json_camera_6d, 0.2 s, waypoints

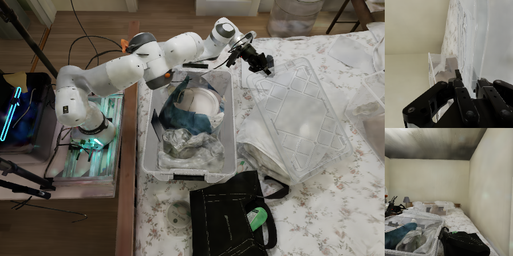R 358 -261 1181, 65 75 -10, -18 28 94, 18. Camera 1196, 0 -45 -89
{"arm": {"position": [0.358, -0.261, 1.181], "rotation": [-0.735, 0.599, -0.318, -0.177, 0.283, 0.943], "gripper": 0.018}}

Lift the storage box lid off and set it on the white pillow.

{"arm": {"position": [0.358, -0.261, 1.219], "rotation": [-0.710, 0.631, -0.314, -0.275, 0.163, 0.948], "gripper": 0.044}}
